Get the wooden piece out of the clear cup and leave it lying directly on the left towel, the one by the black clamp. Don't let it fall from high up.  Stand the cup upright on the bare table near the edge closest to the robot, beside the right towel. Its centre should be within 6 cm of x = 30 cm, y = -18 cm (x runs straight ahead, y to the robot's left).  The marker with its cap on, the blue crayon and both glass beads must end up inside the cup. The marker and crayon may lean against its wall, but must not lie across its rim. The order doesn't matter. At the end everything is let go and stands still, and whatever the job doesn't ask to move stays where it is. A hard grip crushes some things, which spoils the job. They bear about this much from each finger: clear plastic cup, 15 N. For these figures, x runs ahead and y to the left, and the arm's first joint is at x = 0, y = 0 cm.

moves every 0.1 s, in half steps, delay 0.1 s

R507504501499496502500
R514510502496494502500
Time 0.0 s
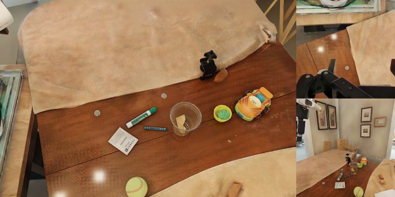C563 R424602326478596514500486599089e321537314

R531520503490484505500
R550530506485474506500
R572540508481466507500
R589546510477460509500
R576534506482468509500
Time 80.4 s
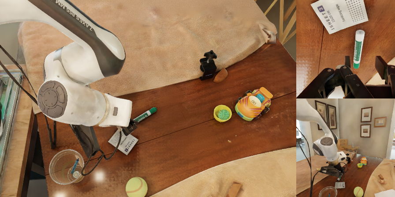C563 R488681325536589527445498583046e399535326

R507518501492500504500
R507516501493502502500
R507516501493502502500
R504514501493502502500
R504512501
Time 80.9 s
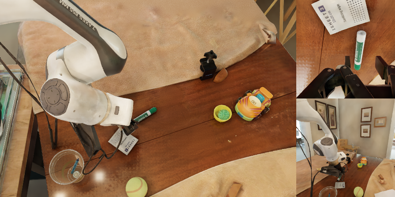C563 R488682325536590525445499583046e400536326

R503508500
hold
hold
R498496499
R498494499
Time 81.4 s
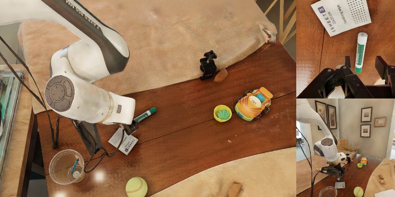C563 R489684325535591522445500584046e402537328

R498494499
R498496499
R498496499
R498496499
R498496499
R498496499
R498496499
R498496499
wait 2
R496500502
R496500502
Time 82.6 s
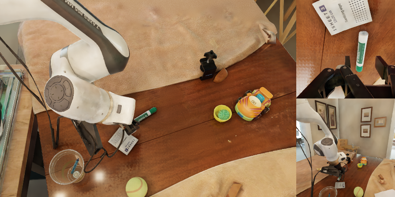C563 R489683325536591522446501584046e401537327

R496500502
R495506503502498501489
R495510503500498500489
R496514505500498500493
R498520506
R499520507
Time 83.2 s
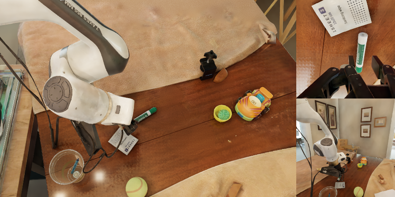C563 R489683325536591522446501584035e401537327

R501526508
R501530511
R502530510500500503500
R507532511
R512532510
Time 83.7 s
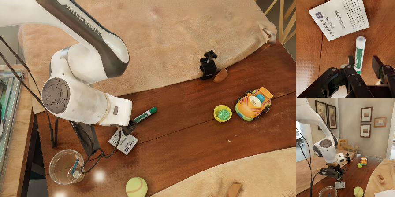C563 R487686325536591522446500584036e402537328

R515530510
R518530510
R521532510
R521530510
R522532511
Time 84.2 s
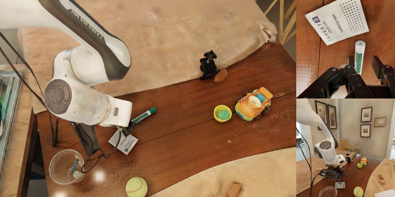C563 R487688326535591522447500585036e405539329

R521534512
R521532512
R519532511
R519530511
R518528510
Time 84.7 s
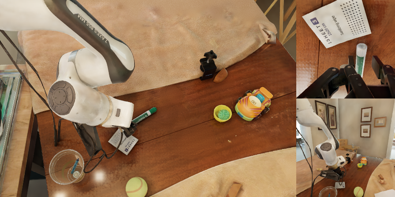C563 R488691326535591522447501585036e407541330

R517528511
R515526510
R515526510
R515526510
R515524510
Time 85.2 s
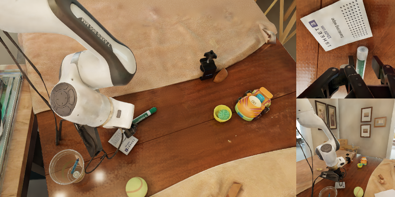C563 R488693326535591521447501585036e409542331

R515522510
R515518510
R515516510501498498464
R515514510501498498464
R515514510503498500468
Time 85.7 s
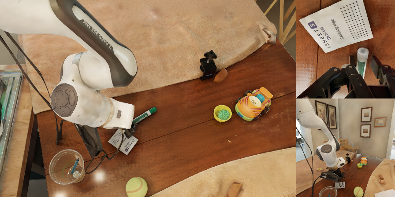C563 R488694326535591521447501585027e410542331

R512514508503498500479
R509514505502498501484
R503514503502498501484
R500512500499498502484
R497512500
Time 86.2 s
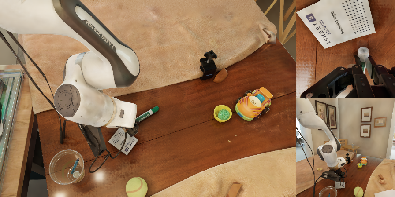C563 R490694327536590523446500584016e410543331

R500500500500500500490
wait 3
R500492500
R500486500
R495462496497500503490
R491440492496500505490
R480414483492502512490
R473414482491502511490
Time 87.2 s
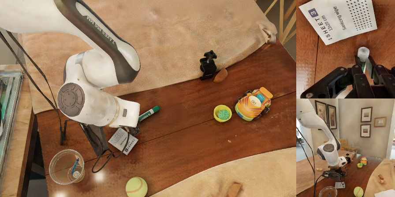C563 R491693327534591523445500583016e409542331

R461404475490504512490
R457414477489504509490
R450418473490506512490
R443428478488506514490
R436428477489504517490
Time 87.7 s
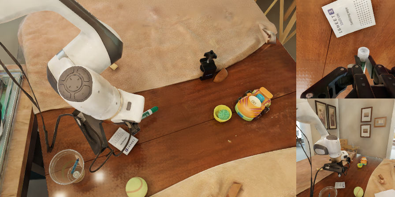C563 R489681322525596516444501583016e399536327

R433434483490504518490
R424430475491504523490
R432440482494504519490
R421432470489506525490
R412426462484504531490
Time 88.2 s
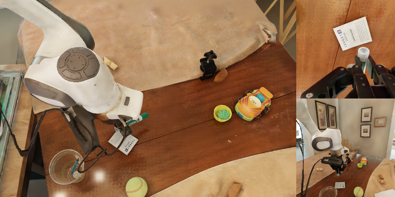C563 R481672314511599505444502583016e388530320

R402418451480504536490
R404408440477504536490
R408406432475504536490
R410406429472504536490
R413408429471504538490
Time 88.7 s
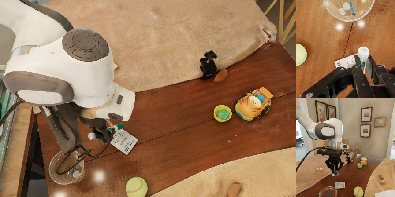C563 R464660303485598491443499582016e376527312

R413412429468504538490
R415416428468502538490
R419432429469502534490
R425444431471502531490
R442460445478502520490
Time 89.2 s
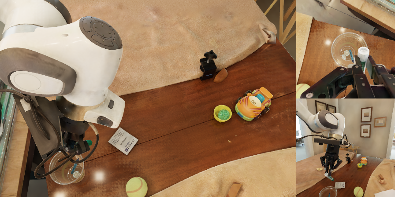C563 R448647290459588475444497582016e371527310

R443476444479502519490
R438488440479500519490
R449494452480500514490
R454512458484500513490
R459526462484500513490
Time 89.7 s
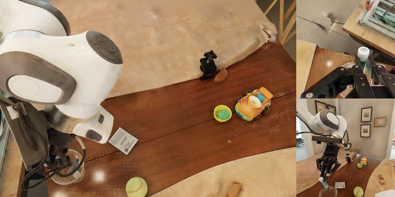C563 R438644280447578467444497583016e372527310

R471544473485500508490
R486558483488500505490
R505574497490498499490
R520584504491498498490
R525586511493500496490
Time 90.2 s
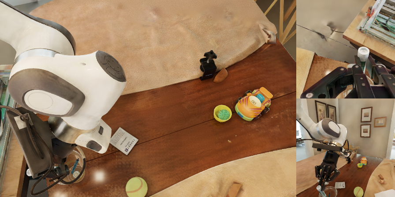C563 R434652277442573463444497583016e380528313

R525578516494502495490
R524562515495502493490
R527548515495502493490
R525538514495502493490
R524530512496502492490
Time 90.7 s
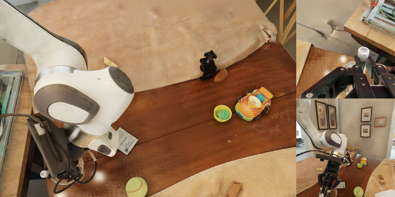C563 R436665278441572462443497582016e392532318

R522526511496502492490
R518518510496502492490
R518520513496502492490
R518524516498502490490
R517522514496502492490
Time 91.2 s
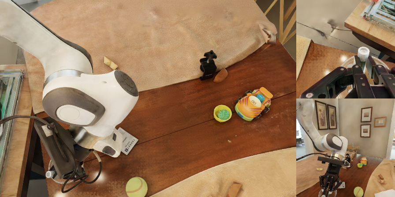C563 R438669279441572462443497582016e396533320

R517518511496502492490
R515512510496502492490
R515510510496502492490
R514510509496502492514
R514510509496502492510
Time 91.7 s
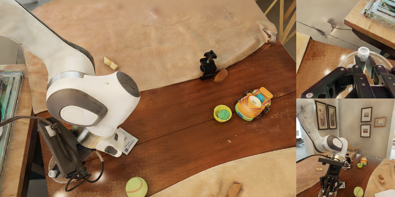C563 R439671279441572462443497582016e398535321

R514510509496502492510
R514508509496502492500
R512504508496502492500
R509500508498502493500
R505498504
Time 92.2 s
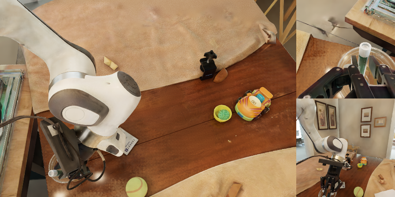C563 R440672280442572462443499582026e399535322

hold
hold
R497496500
R497496500
R497496500
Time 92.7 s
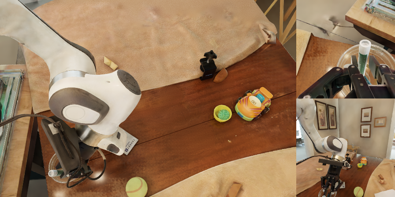C563 R441673280443573462444500583026e399535322

R496498502
R496498502
R496500502
R494500500
R494500500
R494500500
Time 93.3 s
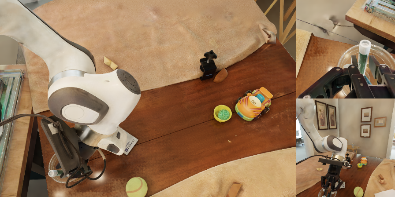C563 R441672281444573462444500583026e399535322

hold
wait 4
R504496501
R509492505
R519474511
R528460516
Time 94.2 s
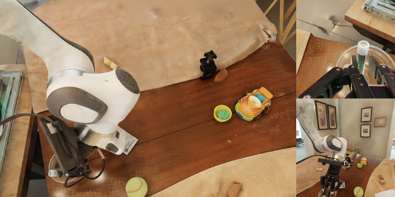C563 R441672281444574462444500583026e397534322

R537432521
R543410526
R544390529
R542378528
R535384524
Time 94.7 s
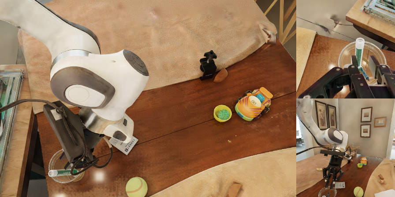C563 R447660285445574462444501583026e393532321

R527392520
R518418516499502504540
R514438512499502504540
R508462509498500506540
R505478507498500506540
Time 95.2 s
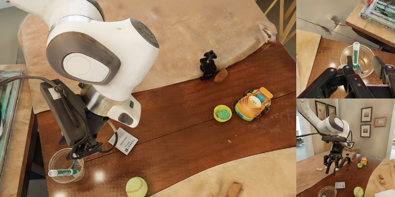C563 R451644288446575462444501583050e387530319

R503486505498500506539
R503488503498500506529
R503488503498500506519
R503488503498500506509
R504490501
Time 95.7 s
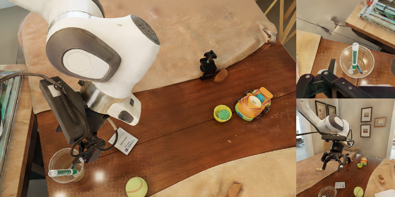C563 R451643288445575462444500583089e387530319

R506494500
R505500497
R504504495
R503504497
hold
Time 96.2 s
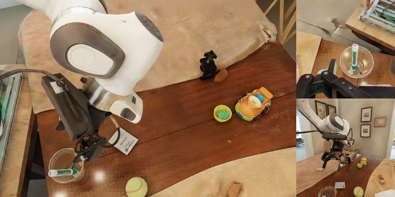C563 R452642288444573461443500582089e388530319

hold
hold
hold
hold
hold
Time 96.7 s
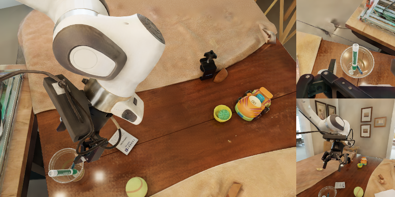C563 R452642288444573461444500583089e388530320

hold
hold
hold
hold
hold
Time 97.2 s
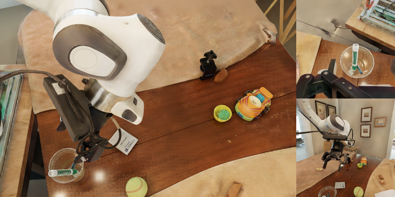C563 R452642288444573461444500583089e388530320

hold
hold
hold
hold
hold
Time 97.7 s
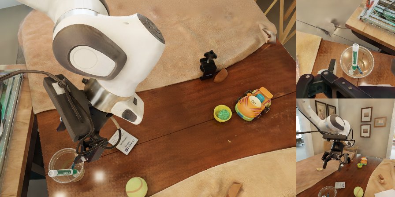C563 R452642288444573461444500583089e388530320

done
